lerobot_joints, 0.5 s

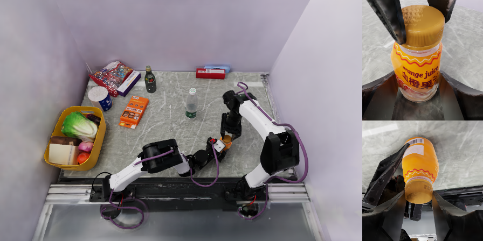R joints 15 91 72 -71 0 26, 232 -227 117, 2 -1 -100, -19 -98 0, 40. L joints -73 139 64 73 -22 -1, 228 -221 34, 63 -78 -2, -78 -63 0, 59. Camera -195 21 960, 53 -3 -85, -1 -100 2
{"right_j1.pos": 15.1, "right_j2.pos": 90.9, "right_j3.pos": 72.0, "right_j4.pos": -70.7, "right_j5.pos": 0.4, "right_j6.pos": 26.4, "right_grip.pos": 46, "left_j1.pos": -72.9, "left_j2.pos": 138.8, "left_j3.pos": 63.7, "left_j4.pos": 73.3, "left_j5.pos": -21.7, "left_j6.pos": -0.5, "left_grip.pos": 69}

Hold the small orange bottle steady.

{"right_j1.pos": 9.4, "right_j2.pos": 86.3, "right_j3.pos": 67.5, "right_j4.pos": -71.6, "right_j5.pos": -1.0, "right_j6.pos": 77.4, "right_grip.pos": 42, "left_j1.pos": -72.9, "left_j2.pos": 138.8, "left_j3.pos": 63.7, "left_j4.pos": 73.2, "left_j5.pos": -21.7, "left_j6.pos": -0.3, "left_grip.pos": 52}
